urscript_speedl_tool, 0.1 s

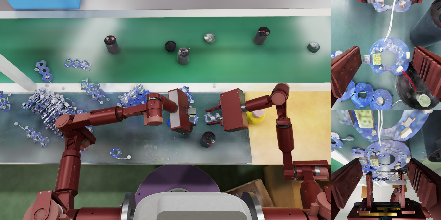R 179 1021 327, -74 68 -2, 3 -1 -100, 52. L 103 1025 326, 52 85 3, 6 0 -100, 57. Camera 1126, -1 94 33, 100 2 0

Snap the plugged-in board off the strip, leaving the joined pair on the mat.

speedl(in_tool([0.140, 0.095, -0.059, -0.06, 0.60, 0.03]), a=5) # right
rq_move(226) # right
speedl(in_tool([0.000, 0.000, 0.000, 0.00, 0.00, 0.00]), a=5) # left
rq_move(71) # left
